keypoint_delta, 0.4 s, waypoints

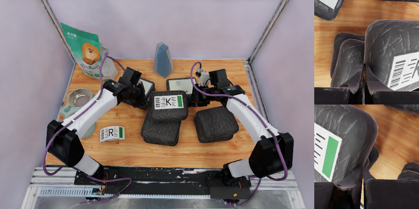R 139 769 458, -61 69 38, 79 50 36, 0. L -56 770 461, 39 83 40, 88 -47 11, 0. Camera 947, -1 86 51, 100 1 0

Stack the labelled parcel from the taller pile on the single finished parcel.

R524496553480487482476489485 L538490555519482510522486510
